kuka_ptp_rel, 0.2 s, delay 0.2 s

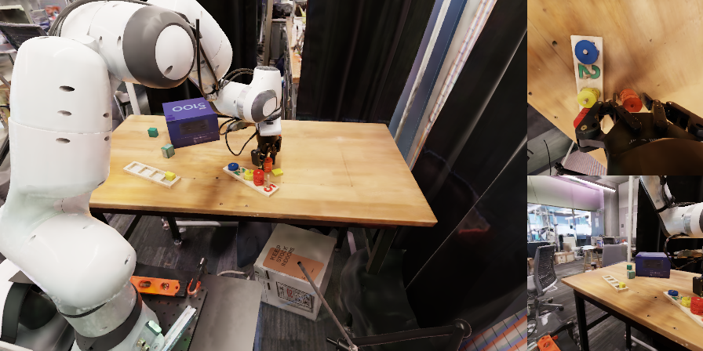R joints -19 24 -1 -112 -1 136 97, 577 -211 13, -1 0 -100, 89 -45 -1, 56. Camera -203 -360 603, 77 16 -62, 20 -98 0

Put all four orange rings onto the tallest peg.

GRIP(56.0)
